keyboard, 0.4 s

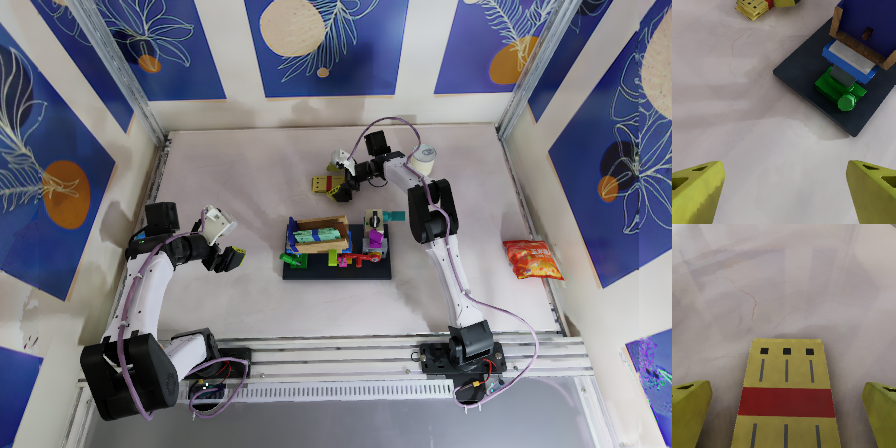R -38 926 697, -91 41 0, 1 0 100, 91. L -271 806 423, 54 69 48, 67 -1 -74, 74. Camera 949, -2 86 51, 100 2 0

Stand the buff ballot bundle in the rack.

-
